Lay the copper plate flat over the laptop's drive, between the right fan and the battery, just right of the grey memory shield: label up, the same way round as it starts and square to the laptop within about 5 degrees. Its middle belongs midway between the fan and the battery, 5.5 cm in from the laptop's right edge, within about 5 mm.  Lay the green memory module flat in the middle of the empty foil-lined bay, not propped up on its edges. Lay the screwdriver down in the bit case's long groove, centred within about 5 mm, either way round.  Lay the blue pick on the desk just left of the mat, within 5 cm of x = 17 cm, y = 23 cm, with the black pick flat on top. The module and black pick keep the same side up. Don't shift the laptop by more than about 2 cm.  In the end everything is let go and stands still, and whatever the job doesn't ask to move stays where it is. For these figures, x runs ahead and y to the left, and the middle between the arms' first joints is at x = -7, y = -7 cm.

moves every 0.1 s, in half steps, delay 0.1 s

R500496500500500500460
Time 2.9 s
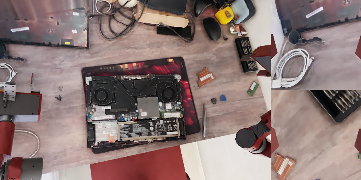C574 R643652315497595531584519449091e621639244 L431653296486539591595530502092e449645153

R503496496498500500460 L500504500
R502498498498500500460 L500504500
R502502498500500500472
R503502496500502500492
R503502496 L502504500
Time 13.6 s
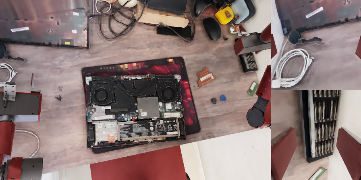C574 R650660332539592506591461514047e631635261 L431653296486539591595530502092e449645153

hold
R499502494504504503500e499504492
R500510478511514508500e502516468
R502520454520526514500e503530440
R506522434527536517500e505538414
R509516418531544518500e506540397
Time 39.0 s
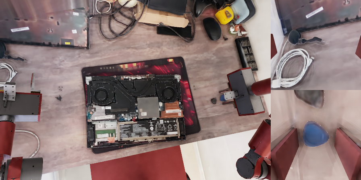C574 R623672285500600501479499598038e624644222 L431653296486539591595530502092e449645153

R502498500500500500490
R500500500500500500490
R500500500500500500490
R500500500500500500490
R500500500500500500495
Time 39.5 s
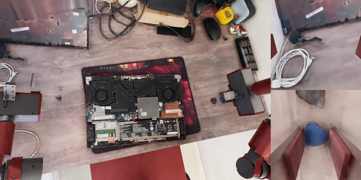C574 R623672286500600501479499598028e624644223 L431653296486539591595530502092e449645153

R500500500500500500495
R500492500500500500495
R500484500500500500505
R496478499504500487500
R494474499507500473500
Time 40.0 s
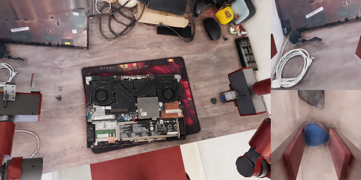C574 R623670285502600501480499598028e623644223 L431653296486539591595530502092e449645153

R496482499504500478500
R496482501506500479500
R494476499507500471500
R494482499505500481500
R494482499505500481500
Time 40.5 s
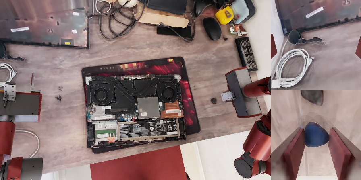C574 R622664285525597507479498598028e622644225 L431653296486539591595530502092e449645153

R494476499507500471500
R494482501506500479500
R498492502501500494500
hold
hold
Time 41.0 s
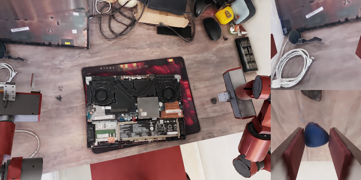C574 R621660285539591510479498598028e620644226 L431653296486539591595530502092e449645153

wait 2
R496500501e500500498
R484500507504498501500e498500502
R471500517509498504500e495498503
R455498526511498506500e488496508
R437496531513498508500e485494514
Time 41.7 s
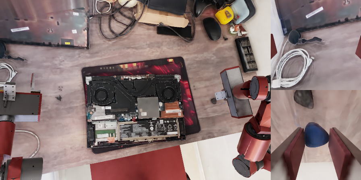C574 R617660288538592514479493598028e620643227 L431653296486539591595530502092e449645153

R423494535516496513500e483494515
R410492537518496515500e481492515
R396490534519496518500e479490517
R383488532521496520500e478490518
R373486526518498524500e476488522
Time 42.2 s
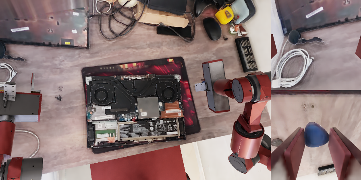C574 R592658297524592531479474594028e614641231 L431653296486539591595530502092e449645153

R364484520517496528500e473486524
R356482511515496529500e474484522
R352482498513498531500e471482523
R352480486510498532500e473482524
R354482474505498531500e471480525
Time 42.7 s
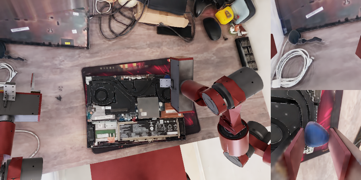C574 R554654300498590544488456589028e608637237 L431653296486539591595530502092e449645153

R356484464501500531500e471478525
R362486455498500532500e473480524
R371488446496502532500e476480522
R383494440493502529500e476480522
R394498436489502527500e476478520
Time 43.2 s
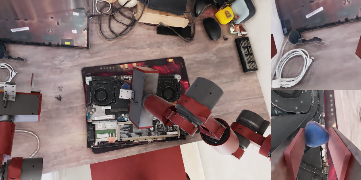C574 R516650287471585543504456590028e601632243 L431653296486539591595530502092e449645153

R404502434486504522500e474478520
R414504434484506520500e476478520
R426506436484506520500e481480517
R440510440483506515500e483482515
R449512446484506511500e483482513
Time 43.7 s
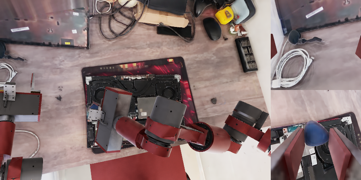C574 R491652268455583532518474595028e595626249 L431653296486539591595530502092e449645153

R457512454486506510500e486484512
R467512459486508510500e488486512
R473510467488508508500e490488510
R480508474491504504500e491490506
R487506481493502503500e493492505
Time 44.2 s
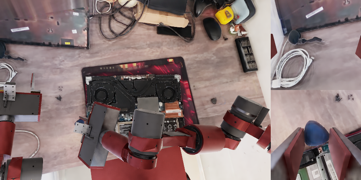C574 R482655257450583525525487596028e592623251 L431653296486539591595530502092e449645153

R492504490e496496501
R496502497e496498499
hold
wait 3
R499510496496504501500
R496520491494504501500
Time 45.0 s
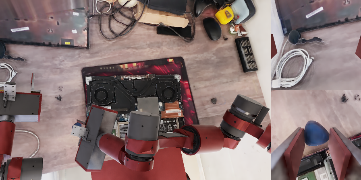C574 R481656256450583524527489596028e591622251 L431653296486539591595530502092e449645153

R494526489496504501500
R494526489496504501500e501522449
R496518491e502522445
R496520487494504501500
R494524487493504503500
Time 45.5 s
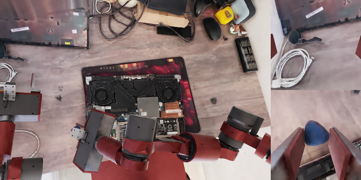C574 R480663253449584521530494595028e591626242 L431653296486539591595530502092e449645153

R496524489495504503500
R496522491496504501500e501512462
R496522491496502501500e498510457
R496518489496502501500
R497514493
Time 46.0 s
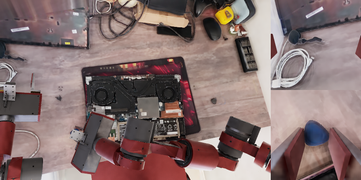C574 R478668251448583520533498594028e592629236 L431653296486539591595530502092e449645153

R498508498498502500500
R500506500e500504478
R500506500e501506474
R500506498
R498502498500500500514
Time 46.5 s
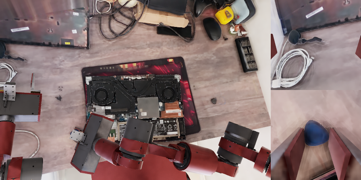C574 R478670250448583519534499594028e592629232 L431653296486539591595530502092e449645153

R500500500500500500511
hold
hold
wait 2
R500488500
R500476500
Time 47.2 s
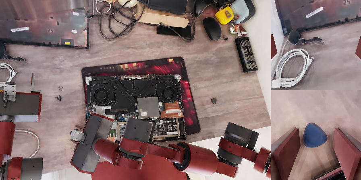C574 R478670251449584520534499594039e591629232 L431653296486539591595530502092e449645153

R500482498
R504482501
R508476503
R508474503e499500492
R508474503e499500492
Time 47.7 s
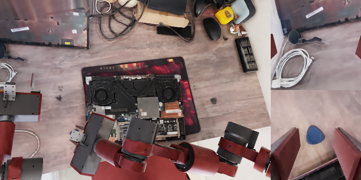C574 R479664251449584519534499594039e591629232 L431653296486539591595530502092e449645153

R510474502
R510474502
R504486501
hold
hold
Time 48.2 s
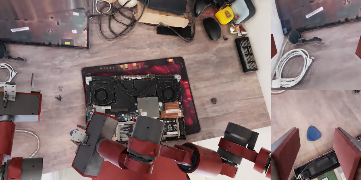C574 R481658251448583519534500594039e591628231 L431653296486539591595530502092e449645153

hold
R509498508500502500500e504502501
R529494530496510497500e510506502
R560490560491520494500e516512501
R595488584487532494500e527518499
R630492603485542491500e535522498
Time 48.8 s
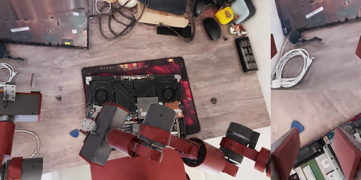C574 R493656263454586521547504588039e594631232 L431653296486539591595530502092e449645153

R665498611482550489500e541524499
R698504607478558486500e545526498
R727512594477564484500e549526499
R746516568475568483500e553526497
R751516539473570483500e555526498
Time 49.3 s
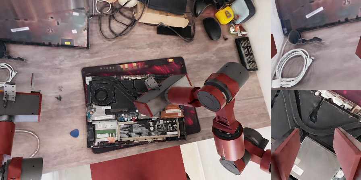C574 R549657289479595521588509547039e606637231 L431653296486539591595530502092e449645153

R742514509472568485500e555522498
R719510482474566487500e554520495
R685504466478560488500e550518495
R646500459481548491500e541514495
R604498464487536494500e531510495
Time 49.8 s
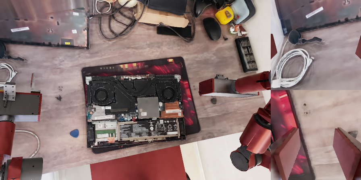C574 R604659285498600504599502489039e618642231 L431653296486539591595530502092e449645153

R557498478492522497500e519506495
R520500491498508500500e507502497
R504500499
hold
hold
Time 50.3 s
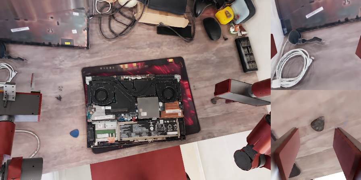C574 R611659282500600501598500480039e622643229 L431653296486539591595530502092e449645153

hold
R500524502e500502480
R502566502500504500500e498506443
R502574498498506500500e499504437
R499536494e499502469
R498506498
hold
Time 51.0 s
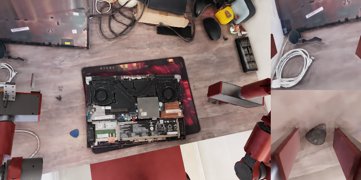C574 R612670282501600501597500477039e622644220 L431653296486539591595530502092e449645153

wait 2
R498506498500502500500
R497510495500504502500
R499510496
R500508498
R500506500
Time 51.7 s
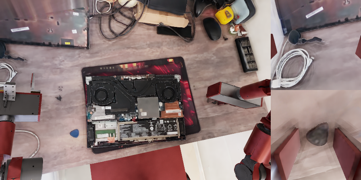C574 R612672282500600501597501475039e621644219 L431653296486539591595530502092e449645153

R500504500
R500502500500502500495
R500502500500500500495
R500502500500502500490
R502498500500500500490
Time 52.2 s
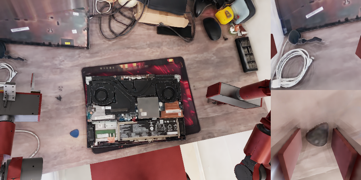C574 R612672282500600501597500475030e621644219 L431653296486539591595530502092e449645153

R500498500500500500490
R500500500500500500490
R502500500500500500490
R500500500500500500495
R500500500500500500495
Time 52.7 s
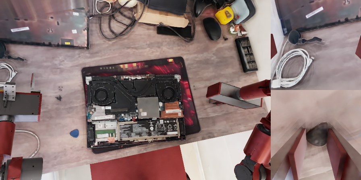C574 R612672282500600501597501475024e621644219 L431653296486539591595530502092e449645153

R500492500500500500495
R500484500500500500505
R498478500504500489500
R494474499506500477500
R494478499506500477500
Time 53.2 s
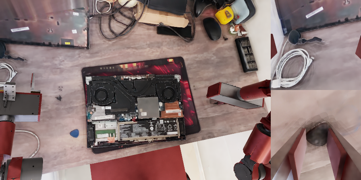C574 R611668281506600502597495475024e620644220 L431653296486539591595530502092e449645153

R494478499506500477500
R492474499507500475500
R494476501508500479500
R498490500504500491500
hold
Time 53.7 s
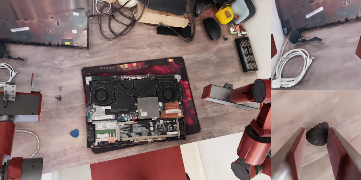C574 R610662281526596508594477474024e618643224 L431653296486539591595530502092e449645153

hold
hold
R486498508502494500500e497498504
R449492525507482505500e490496512
R400484545516466511500e482492521
R352476553522450516500e476490530
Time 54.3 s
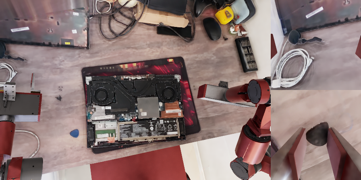C574 R599661286521596517597482486024e615642227 L431653296486539591595530502092e449645153

R309466545525440519500e471484539
R278456525527432521500e466480545
R259454493526426523500e463478548
R256456456524424523500e465474551
R270466420519424520500e465470551
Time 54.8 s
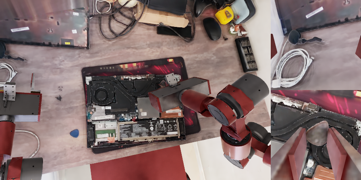C574 R538650288480589541588497548024e607637238 L431653296486539591595530502092e449645153

R297482395513430517500e465468551
R332500381510436512500e469468549
R370516377507444507500e472468544
R408526390502454502500e475470538
R439530412500464500500e478474531
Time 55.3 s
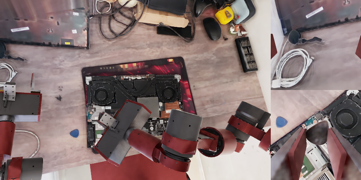C574 R498650259452583529551499586024e600630249 L431653296486539591595530502092e449645153

R462528438500476500500e486480524
R482518466500488498500e492488513
R494506489e495494503
hold
hold
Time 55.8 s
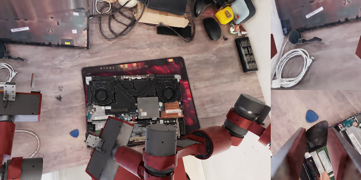C574 R491655248449583521537499593024e596626253 L431653296486539591595530502092e449645153

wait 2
R492508501498498498500
R483516503
R481518503499498496500e485508461
R482520501497498493500e483508450
R480520496497500495500
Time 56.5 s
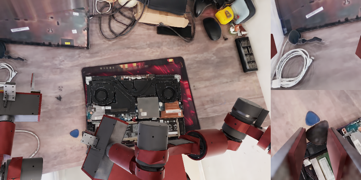C574 R487659248451585519535499594024e594626249 L431653296486539591595530502092e449645153

R482518501499500496500
R481518503499498496500
R482518501497498493500e480498464
R482518501497498493500e478498455
R482518499
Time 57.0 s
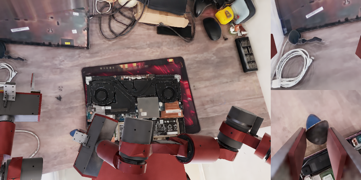C574 R482664249456588517534499594024e589624243 L431653296486539591595530502092e449645153

R484516501499498496500
R484516501
R488512500498500498500e484494477
R496510501e492500474
R498510498
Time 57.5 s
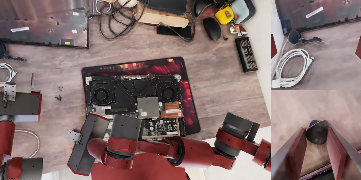C574 R478668249458589516534499594024e585622238 L431653296486539591595530502092e449645153

R500510498
R500508500
R500506500
R500504500e497502481
R500502500500498500514e497502481
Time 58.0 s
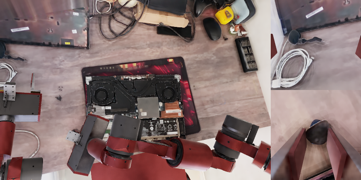C574 R478670249458589516534499594024e585623237 L431653296486539591595530502092e449645153

R500502498500500500510
hold
hold
hold
hold
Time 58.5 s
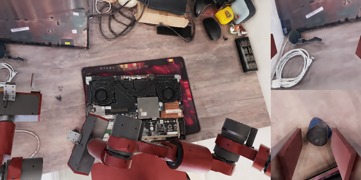C574 R478670249458589516534499594034e585623234 L431653296486539591595530502092e449645153

hold
R500488500
R500476500
R500480500
R500480500500500500514
R500474500500500500514
R498472500
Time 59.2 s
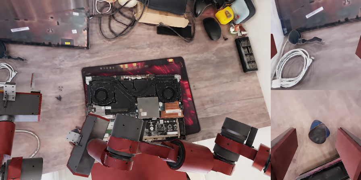C574 R478665249458590515534499594046e584622235 L431653296486539591595530502092e449645153

R500484500
R500496500
hold
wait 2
R506482499e499500496
R524444500e499502482
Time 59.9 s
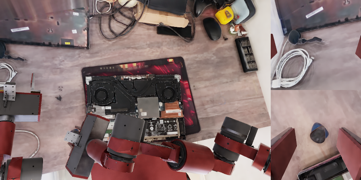C574 R479662249458589516534499594048e584622235 L431653296486539591595530502092e449645153

R542422505e501506474
R539440507e500504478
R518476503e500502490
R502496500
hold
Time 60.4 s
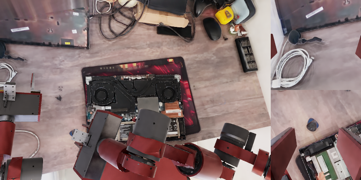C574 R485649250458589516534499594048e584623231 L431653296486539591595530502092e449645153

hold
hold
hold
hold
hold
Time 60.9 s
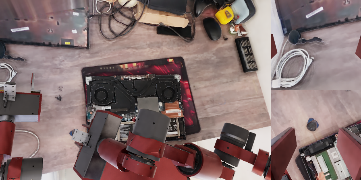C574 R485649250458589516534499594048e584623231 L431653296486539591595530502092e449645153

hold
hold
hold
hold
hold
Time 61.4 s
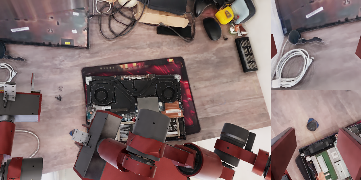C574 R485649250458589516534499594048e584623231 L431653296486539591595530502092e449645153

hold
hold
hold
hold
hold
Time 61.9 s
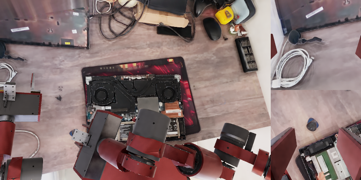C574 R485649250458589516534499594048e584623231 L431653296486539591595530502092e449645153

done
